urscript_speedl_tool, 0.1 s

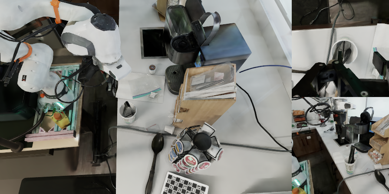R -137 715 397, -5 99 -9, 3 9 100, 55. Camera 1002, 0 89 45, 100 0 0

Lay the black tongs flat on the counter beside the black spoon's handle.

speedl(in_tool([-0.026, 0.002, 0.006, 0.18, -0.38, 0.56]), a=5)
rq_move(95)
